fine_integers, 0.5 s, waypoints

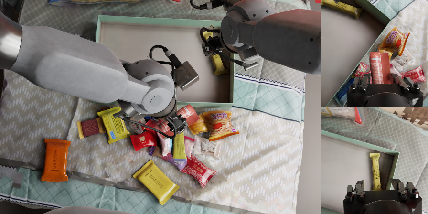R 535 -119 94, 20 9 -98, 41 -91 0, 60. L 341 -38 78, 1 -22 -98, -73 -67 15, 42. Camera 120 -30 1170, 22 3 -97, 14 -99 0
53536,-11919,9358,-30107,-6475,-3265,6046,34109,-3793,7831,26982,-11596,1390,4211

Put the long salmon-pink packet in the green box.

48874,-14081,9362,-30062,-6608,-3282,6584,36436,-2002,13040,26416,-13268,1652,3946
